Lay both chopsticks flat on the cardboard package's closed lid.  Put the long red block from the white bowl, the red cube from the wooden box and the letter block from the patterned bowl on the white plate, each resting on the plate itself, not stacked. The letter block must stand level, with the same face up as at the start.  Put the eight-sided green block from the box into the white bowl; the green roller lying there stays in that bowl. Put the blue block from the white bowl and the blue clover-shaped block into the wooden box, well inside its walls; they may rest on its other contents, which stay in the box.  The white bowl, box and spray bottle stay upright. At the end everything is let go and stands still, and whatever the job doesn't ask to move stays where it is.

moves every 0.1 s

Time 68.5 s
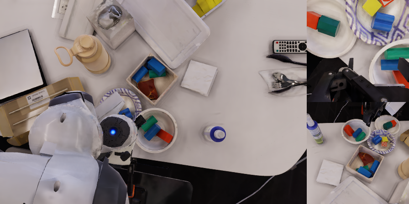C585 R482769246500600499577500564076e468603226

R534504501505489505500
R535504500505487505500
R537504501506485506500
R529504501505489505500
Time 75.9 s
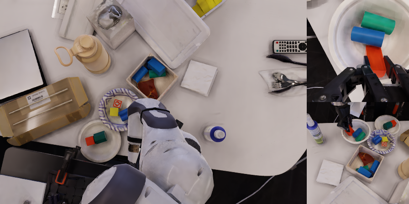C585 R510780244487599509552500585029e500612214

R494460492498504498490
R483452495495509494490
R471446499493514491490
R456455504491515489490
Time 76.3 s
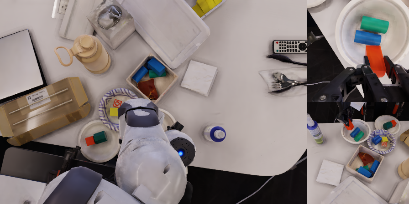C585 R508770242493600505560500580029e487603215

R445466507491516489490
R451479505492513491490
R453489501492513492490
R456495497491514492490
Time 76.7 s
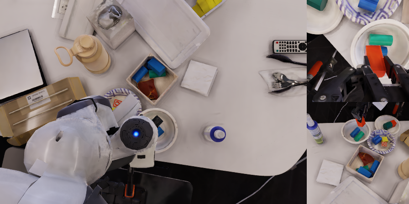C585 R495763245502600498569500572029e463597221

R464497496492513493490
R461498494491513492490e424504504
R460500491489513492490
R465502489489511492490
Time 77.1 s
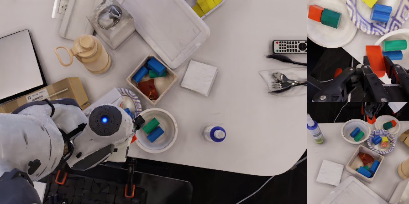C585 R479761245506599488580502559029e440597221

R467506484488511490490
R469510480487512490490
R476511480488511490490
R482515482489510490490
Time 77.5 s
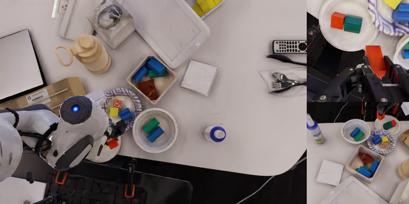C585 R466763239510597477587503548029e423599218

R487517487490509491490
R491518491491507492490
R494517494492506493490
R496515495494504494490
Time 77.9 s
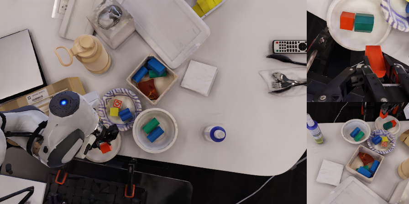C585 R462766236512595470591502541029e416603218

R497514496494503495490
R498513496495503496490
R498513497495502496490
R498513497495502496490e484518508
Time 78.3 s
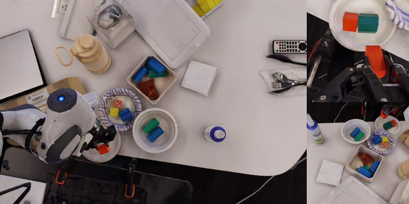C585 R460768235512593465593502537029e413606220

R497513497496502496490
R497513496496502496490
R498512497497502497490
R500510498497501497490
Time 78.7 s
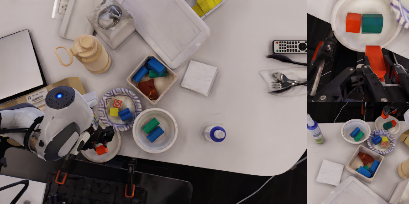C585 R458770234512592462594502535029e411608221

R502508499498500497490
R502507499
R502506499
R502506498
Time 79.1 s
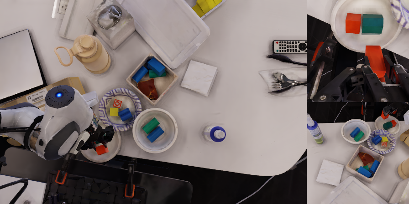C585 R458771234513591462594501535029e410610221

R502505499
R502504499
R502502500
hold
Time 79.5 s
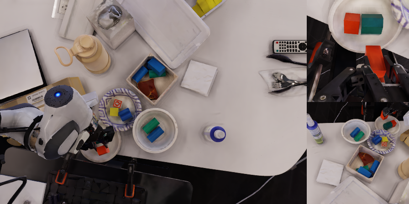C585 R458772234515591461594500535029e408611222

hold
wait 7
R499505503500499501490
R498512507501497501490
R498518507500497501490
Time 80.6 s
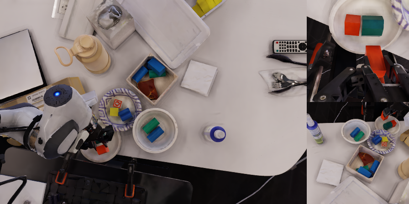C585 R457773235515591461593500536029e408612222

R501522506
R505523504
R507520503
R508518503
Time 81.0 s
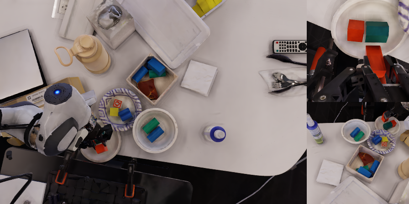C585 R456777235515590460593501536029e407615225

R507517503
R507517504502498500490
R506516502502498500490
R506516500502498500490
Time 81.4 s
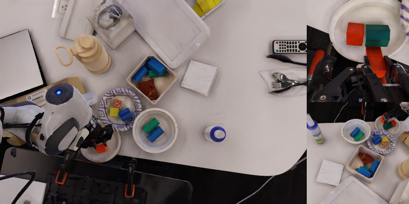C585 R456780235515590460594500535029e407618227

R506514499502498500490
R506511500502497500490
R506509501502497501490
R506507503502497501490
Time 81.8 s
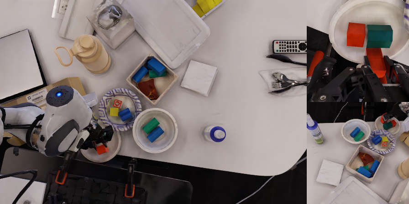C585 R456781234515590460593500536029e407619228

R506507503502498501490
R506506503
R505506502
R504504501
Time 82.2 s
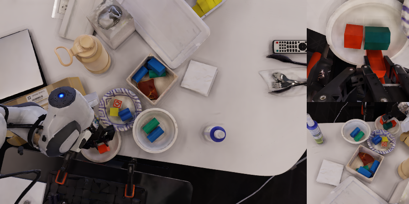C585 R458782234515591461593501537029e408620229

R502503501
hold
hold
hold
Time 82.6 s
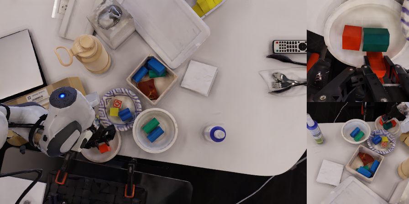C585 R458783235515591461593500537029e408621230

hold
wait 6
R500499499500500500521
R500499499500500500521
R500499499500500500521
